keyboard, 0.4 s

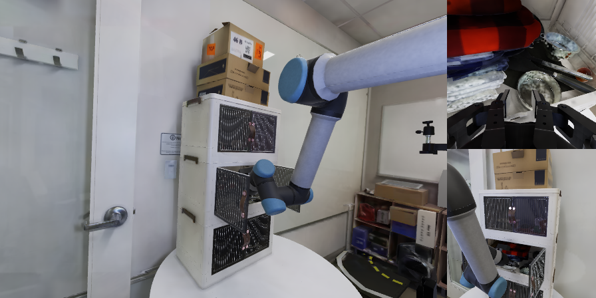R 123 263 892, -12 61 78, 94 -17 29, 30. Camera 623, 0 3 100, 100 -5 0

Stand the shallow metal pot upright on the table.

> f1 x1
